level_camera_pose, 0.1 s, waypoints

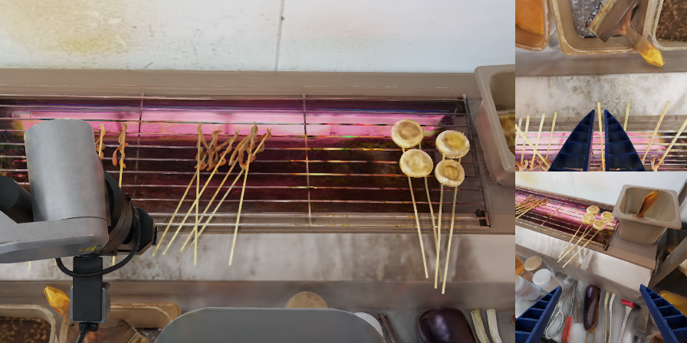R 405 753 229, -33 59 74, 91 1 40, 102. L -159 861 342, 0 98 19, -100 0 -1, 12. Camera 1043, 3 88 47, 100 -4 0
R601688307467559574591501540102 L460715336500598519400500499012

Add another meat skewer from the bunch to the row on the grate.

L470707334500598519400500499012
